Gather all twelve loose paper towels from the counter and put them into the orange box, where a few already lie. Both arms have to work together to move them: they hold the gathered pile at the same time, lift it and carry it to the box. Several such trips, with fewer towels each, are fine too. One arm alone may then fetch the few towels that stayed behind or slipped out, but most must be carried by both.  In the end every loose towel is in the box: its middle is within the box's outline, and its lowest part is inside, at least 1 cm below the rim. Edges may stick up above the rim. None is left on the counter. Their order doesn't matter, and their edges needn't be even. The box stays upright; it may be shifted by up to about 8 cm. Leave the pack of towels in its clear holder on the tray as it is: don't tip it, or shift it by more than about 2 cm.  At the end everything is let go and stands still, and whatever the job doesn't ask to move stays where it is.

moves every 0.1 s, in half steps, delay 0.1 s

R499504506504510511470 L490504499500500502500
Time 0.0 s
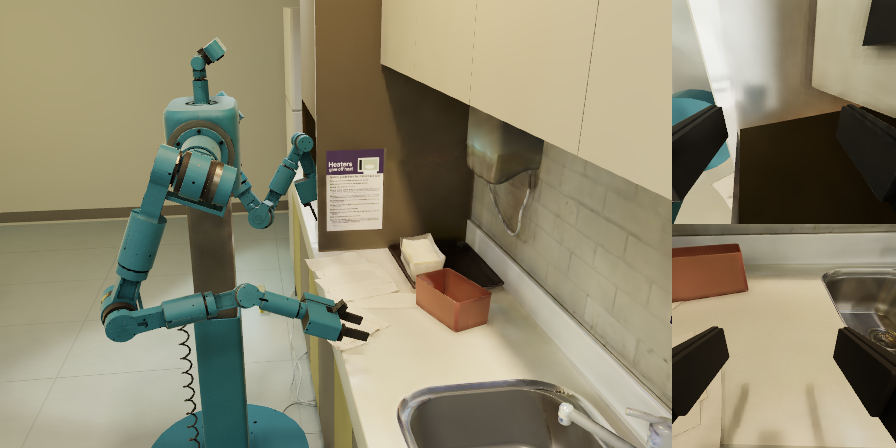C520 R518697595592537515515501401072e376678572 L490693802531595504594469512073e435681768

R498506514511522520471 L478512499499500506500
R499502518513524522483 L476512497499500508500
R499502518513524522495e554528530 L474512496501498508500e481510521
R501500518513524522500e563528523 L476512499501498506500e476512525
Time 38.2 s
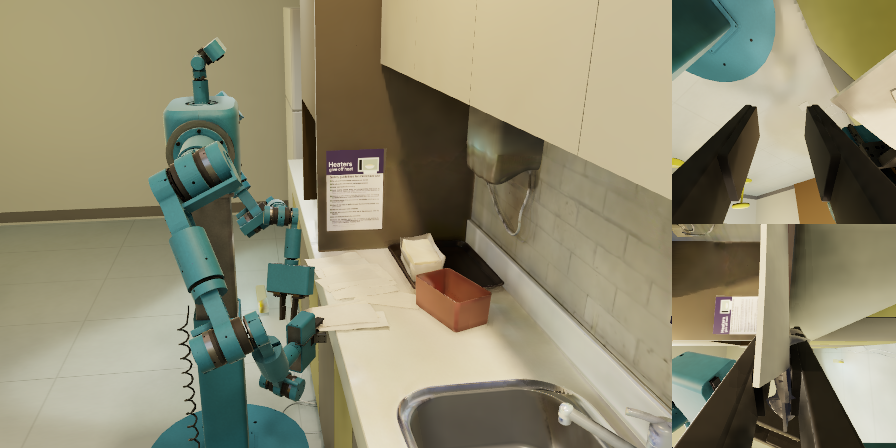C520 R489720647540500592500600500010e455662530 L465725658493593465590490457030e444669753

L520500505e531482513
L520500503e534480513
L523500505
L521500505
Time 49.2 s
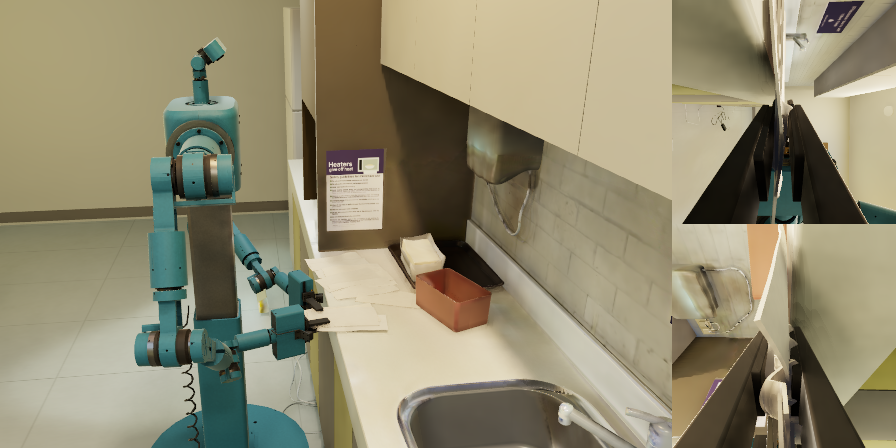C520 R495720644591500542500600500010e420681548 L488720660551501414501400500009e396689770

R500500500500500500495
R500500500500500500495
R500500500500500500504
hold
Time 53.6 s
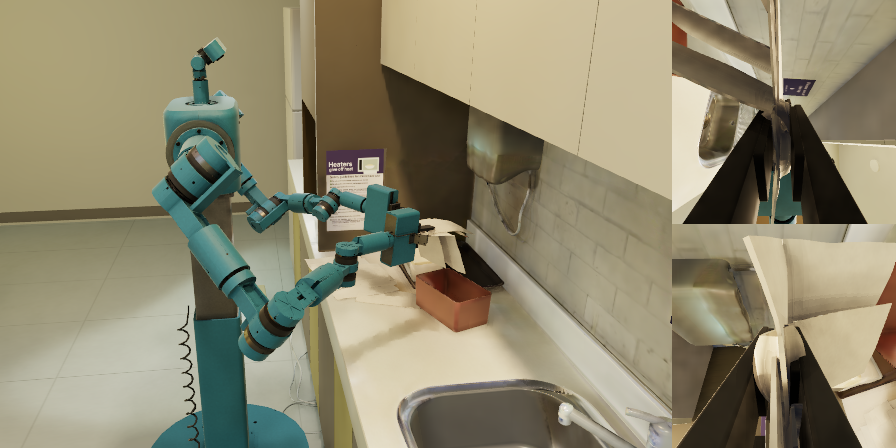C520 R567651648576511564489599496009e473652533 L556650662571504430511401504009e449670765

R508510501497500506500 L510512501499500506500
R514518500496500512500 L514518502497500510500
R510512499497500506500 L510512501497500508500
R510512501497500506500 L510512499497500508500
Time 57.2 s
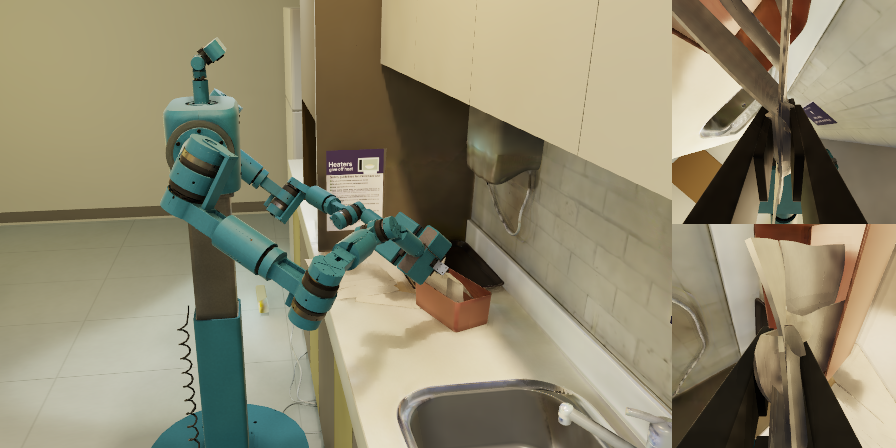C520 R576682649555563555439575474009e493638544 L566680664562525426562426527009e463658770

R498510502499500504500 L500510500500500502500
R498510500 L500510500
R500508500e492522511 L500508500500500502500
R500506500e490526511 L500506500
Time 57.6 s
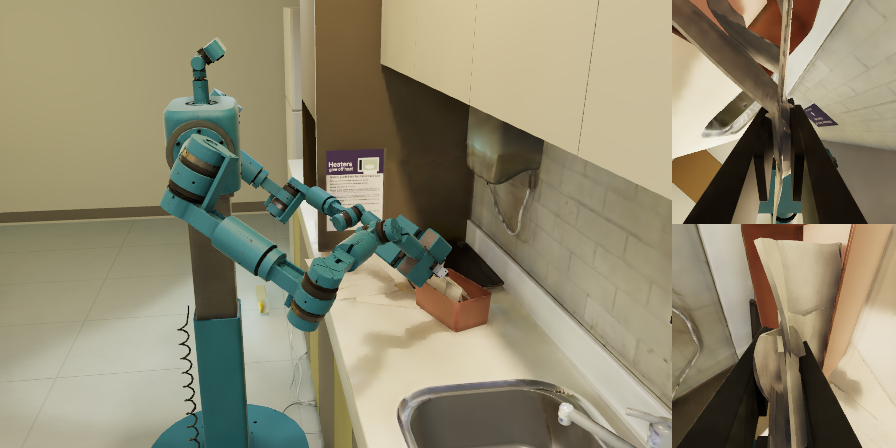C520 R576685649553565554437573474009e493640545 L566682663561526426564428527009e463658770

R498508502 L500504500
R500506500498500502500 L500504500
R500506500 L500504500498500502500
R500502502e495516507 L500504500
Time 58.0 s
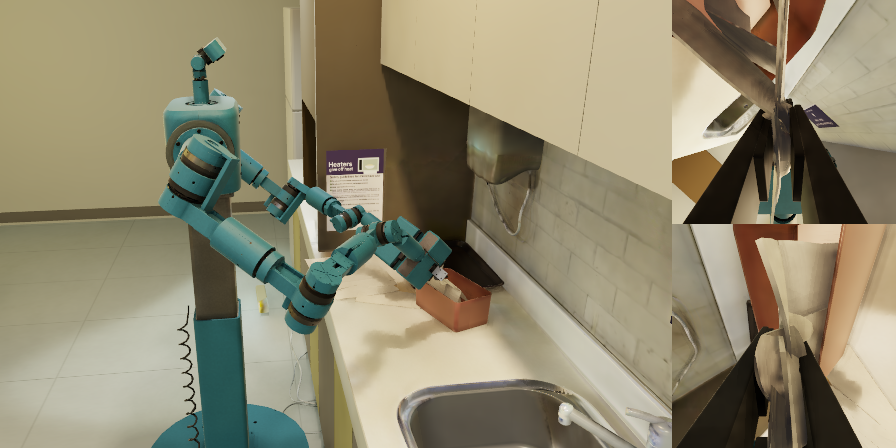C520 R576686649553566554436572474009e491643547 L566683664561526426564428527009e463658770

R498504502e493520509 L500506500
R498506502 L500506500
R500506500500500502500 L500504500
R500504500 L500504500
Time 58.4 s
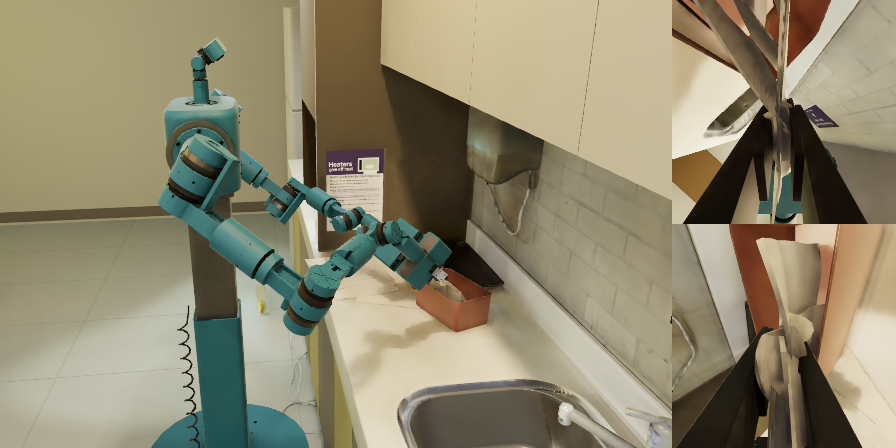C520 R576687649552566553436572474009e491645548 L566684663561526425564428528009e463658770

R500504500 L500504500500500502500
R500506500e495514507 L500504498
R498504500e495516509 L500504500
R498504502500500502500 L500504500
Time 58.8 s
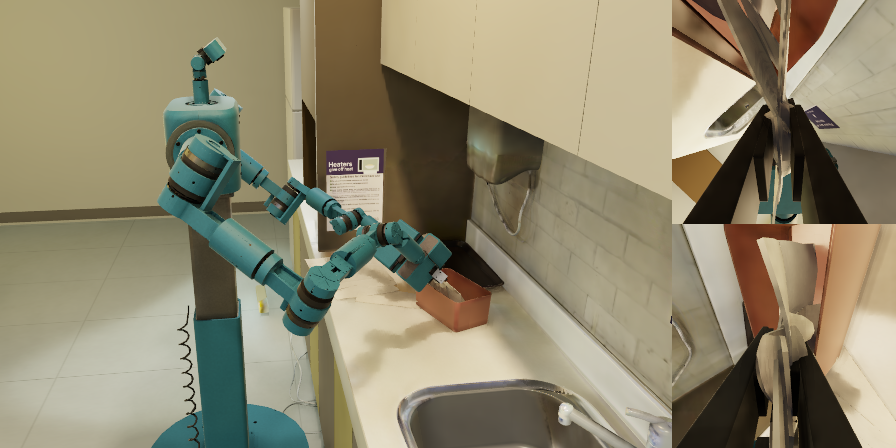C520 R576688649552567553435572473009e490646548 L566685663561527425565429528009e463658770

L500504500
hold
hold
hold
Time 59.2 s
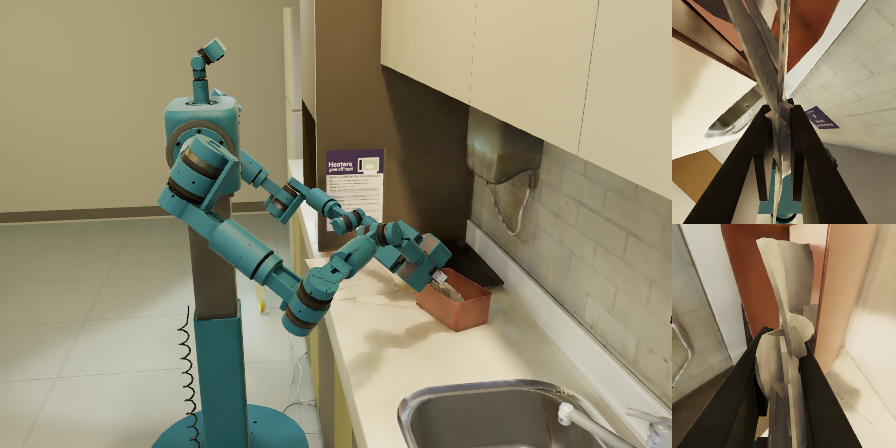C520 R575689649552567553435571473009e490646549 L566686663561527425565429528009e463658770

hold
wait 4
R500502500500500500540 L500500500500500502540
R500502500500500500540 L500500500500500502540
R500500500500500500540 L500500500500500500540
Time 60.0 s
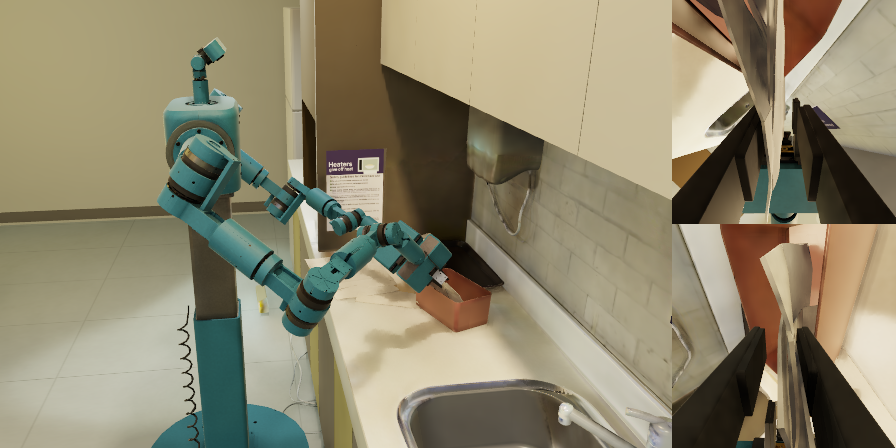C520 R576689648552567553435571473036e490646549 L566686663561527425565430528036e463658770

R500498502500500500528 L500500500500500500529
R500500500500500500513 L500500500500500500514
hold
hold
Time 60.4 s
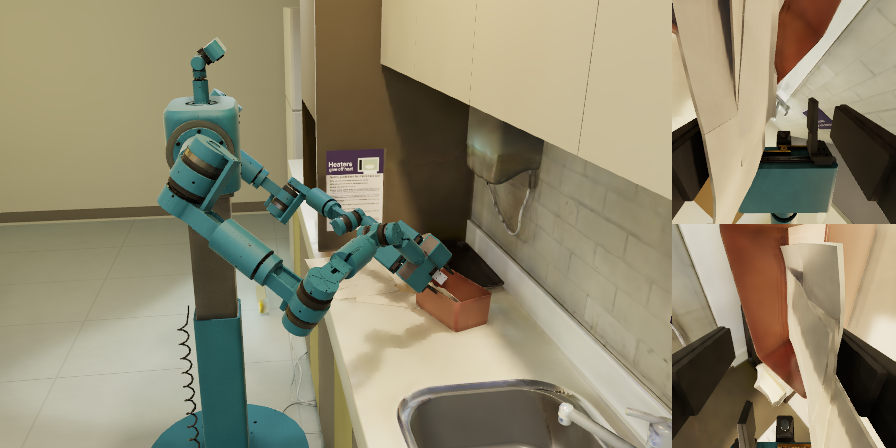C520 R576689648552567553435571473064e490646549 L566686663561527425565430528065e463658770

hold
hold
hold
hold
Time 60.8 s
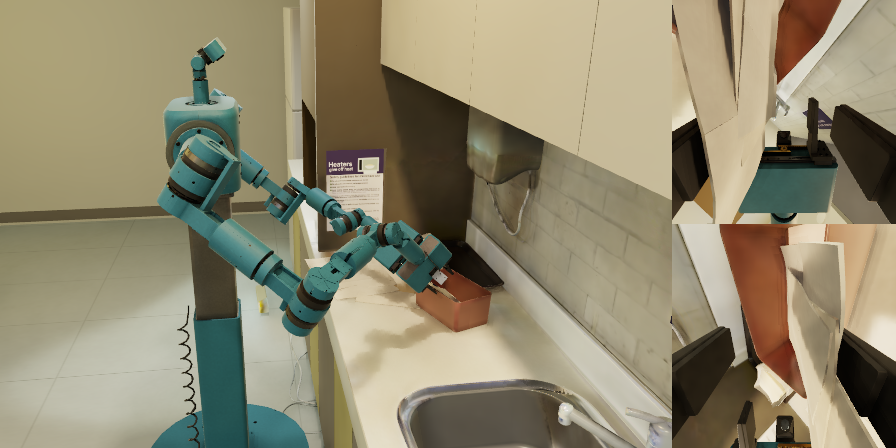C520 R576689648552567553435571473064e490646549 L566686663561527425565430528065e463658770

hold
hold
hold
hold
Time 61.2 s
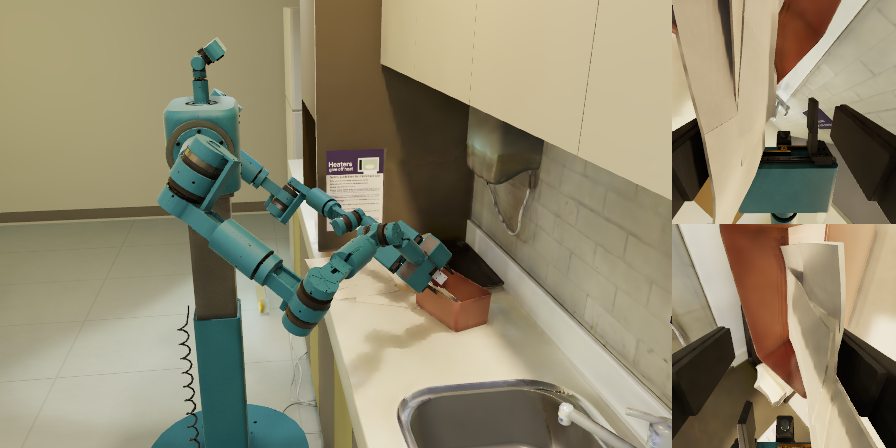C520 R576689648552567553435571473064e490646548 L566686663561527425565430528065e463658770

R495492493 L495498505
R490484486 L488496510
R488482484 L486494512
R488482482 L488494514
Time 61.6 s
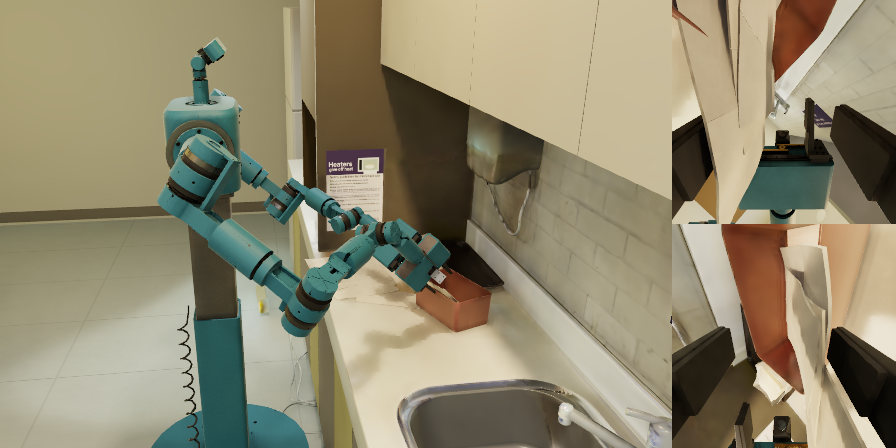C520 R574687646551568553435571472064e489646547 L564684664561526425565430528065e461659772

R488482482 L488494514
R490484484e489506490 L488494514
R490484484e489508492 L488494512
R488482484 L488496514
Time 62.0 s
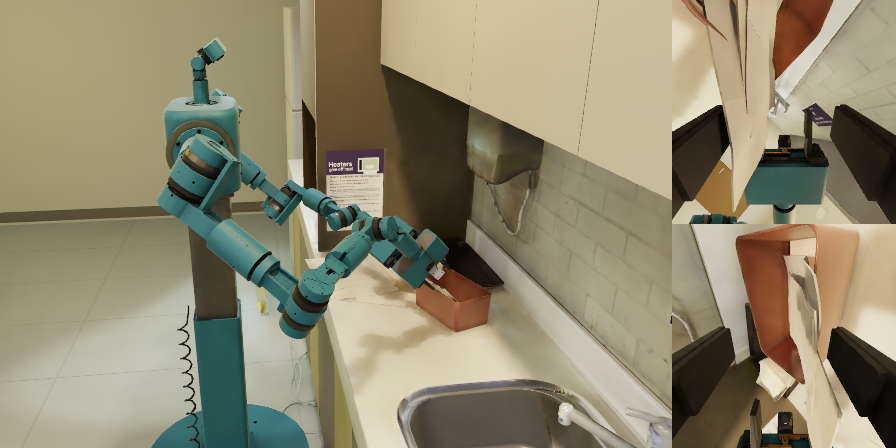C520 R572682643552567553435571473064e488645543 L561683667561526425565429528065e459662776

R488482484 L488496514
R490484484 L488494512
R495490491 L493496507
R495492491 L493498505
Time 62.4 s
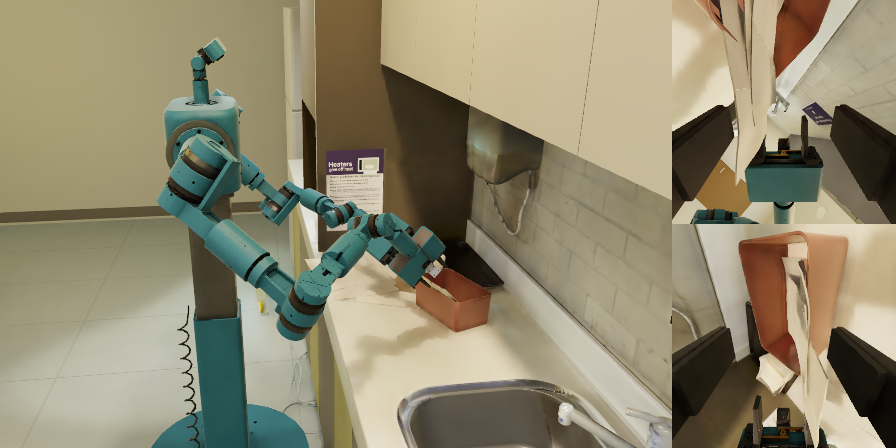C520 R569680640552568553435571473064e486645540 L559682669561526425565429528065e457664779

R494488489 L493498509
R494488489e493508495 L493496509
R493490491e490510497 L493496509
R493490491 L493498507
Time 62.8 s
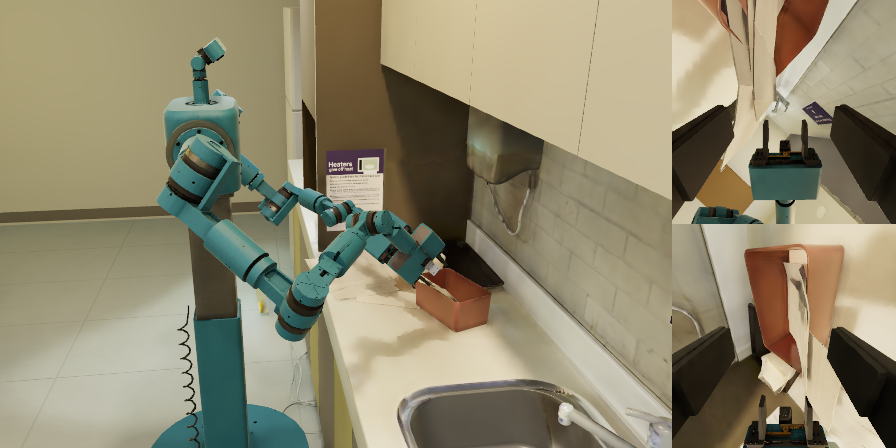C520 R568677637552567553435571473064e485645539 L557681671561526425565429528065e456665780

R493490491 L493498507
R497492493 L495498505
R497494493 L495498505
R495494493 L495498505
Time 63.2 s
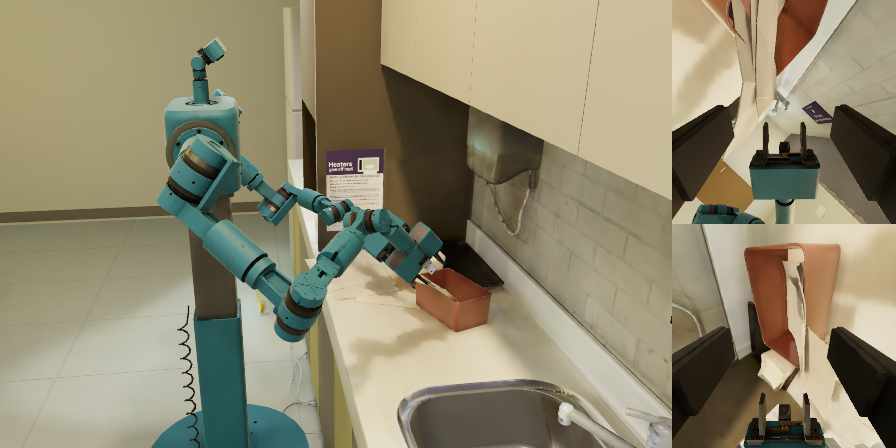C520 R567676636552568553435571473064e484645538 L556680672561526425565429528065e455666782

R497494493 L495498503
R497494495 L495498503
R497494495 L497500504
R499496496e496508501 L497500504
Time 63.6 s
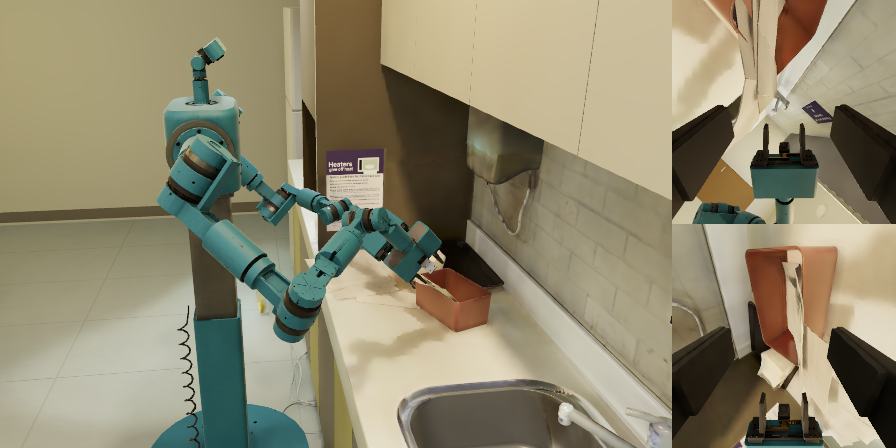C520 R565675635552568553435571473064e484644537 L555680673561526425565429528065e454667783

R499496496e495510503 L497498504
R496496497 L497498504
R498498498
R498498498 L498500502
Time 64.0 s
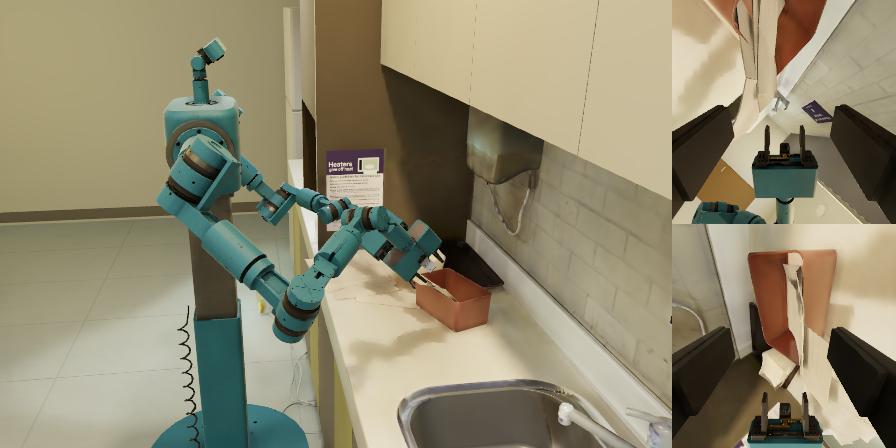C520 R565674634552567553435571473064e483645537 L555680674561526425565429528065e454667784

R499496496 L497498504
R498496498
R498496498 L498500502e493506495
R499498496 L498500502e493508495
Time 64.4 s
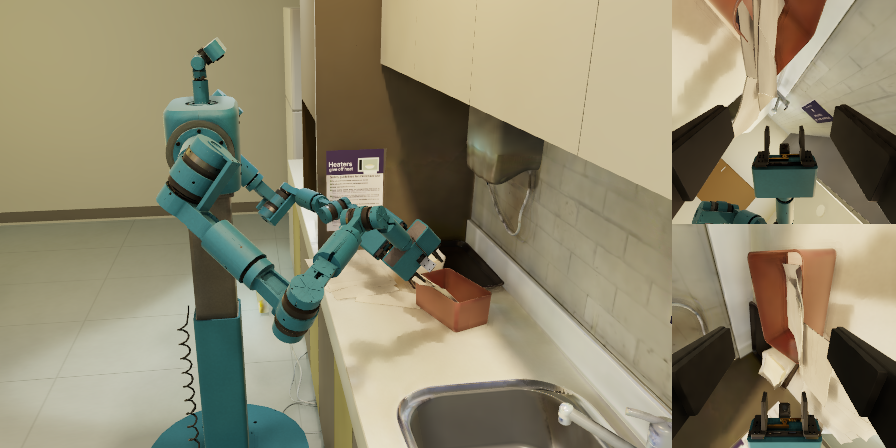C520 R565673634552568553435571473064e483645536 L554680675561527425565429528065e453667784

R499498496 L497500504
R496496497 L498498502
R498496498 L498498502
R498498498 L498498502
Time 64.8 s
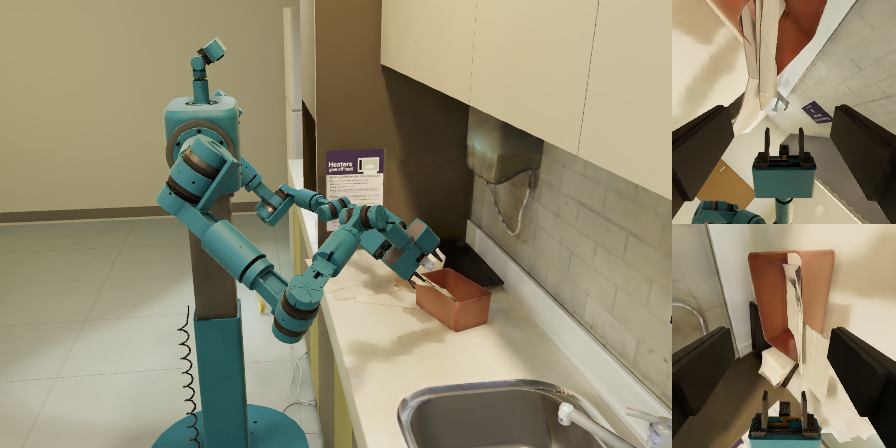C520 R564673633552568553435571473064e483645536 L554679675561526425565430528065e453668784

Re495510503
Re497510506
hold
hold
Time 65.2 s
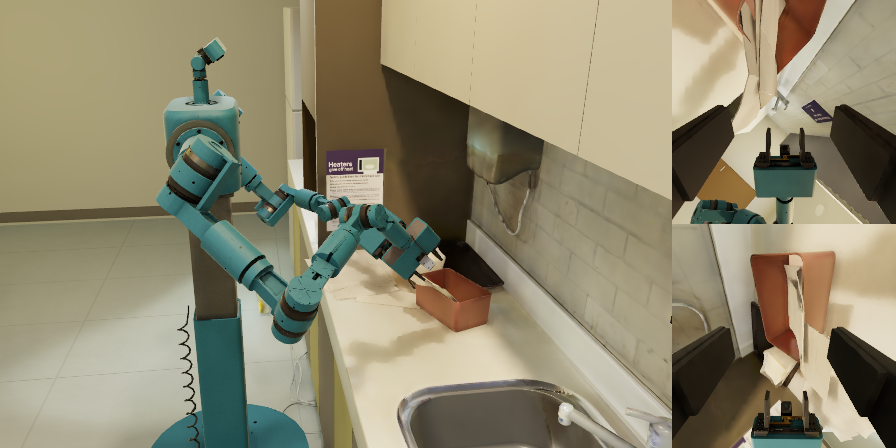C520 R564672633552567553435571473064e482645536 L553679675561526425565430528065e452669784

hold
hold
L493506495501500492494
L488510488504498484494
L484514486505498482489
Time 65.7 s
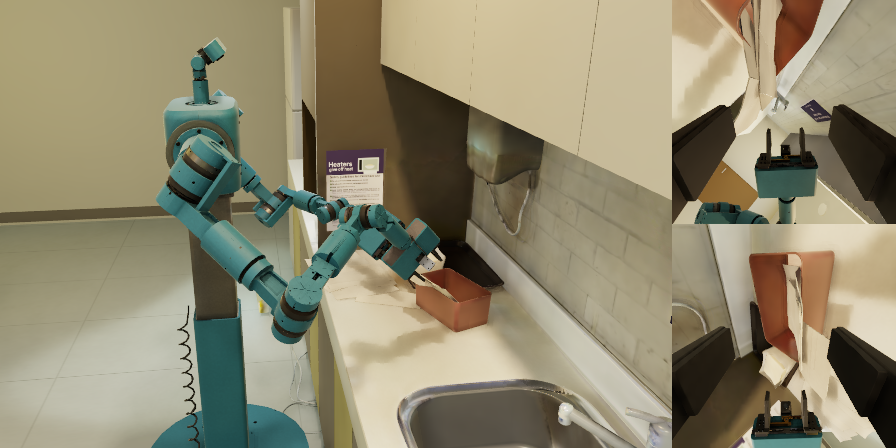C520 R564672633552567553435571473064e482645536 L552680675563524426560425527060e449671782

L482514483505500482491
L482514483505500482495
L484512486505498482500
L484514486504498484500
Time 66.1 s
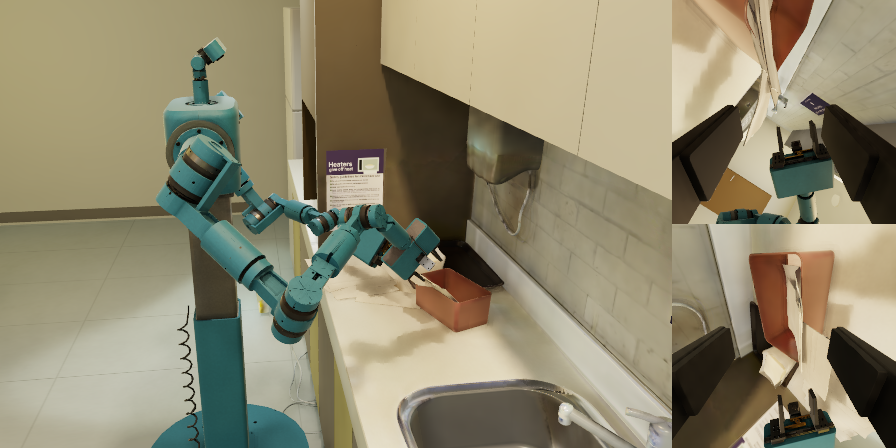C520 R564672633552567553435571473064e482646536 L549683672567517427548416524052e441676775

L484514484504500484500
L491508491503500490500
L496508489501500492500
L498508486504498488500
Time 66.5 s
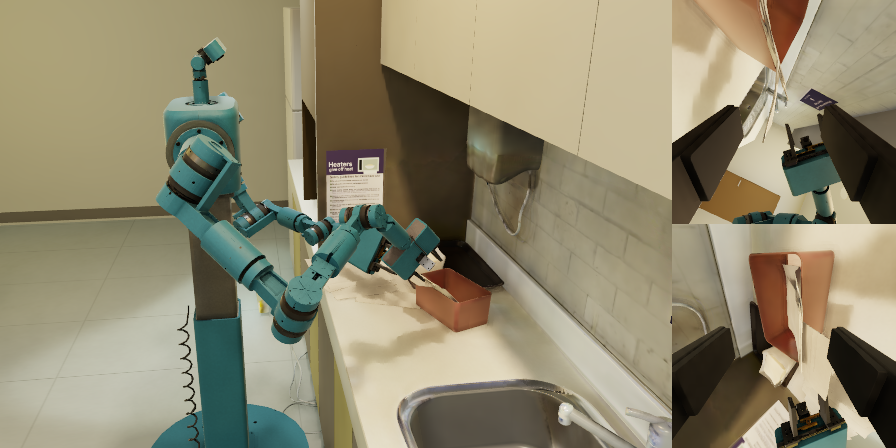C520 R564672633552568553435571473064e482646536 L547684669568512428540411522052e435679770

L498508486503498490500
L500504486
L504502488502500498500
L506502489503500496500
